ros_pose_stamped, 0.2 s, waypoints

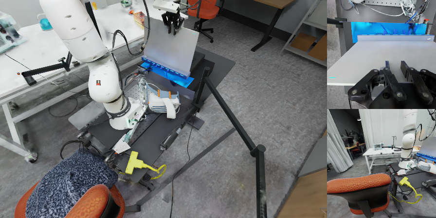R 518 26 349, 0 -2 -100, -7 100 -3, 32. Camera -241 -487 810, 48 36 -80, 61 -79 1
pose: {position: {x: 0.5178, y: 0.0258, z: 0.3490}, orientation: {x: -0.033, y: 0.999, z: -0.012, w: 0.001}}
gripper: {position: 0.0321}

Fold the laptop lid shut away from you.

pose: {position: {x: 0.6069, y: 0.0286, z: 0.3134}, orientation: {x: -0.033, y: 0.999, z: 0.002, w: 0.027}}
gripper: {position: 0.0320}
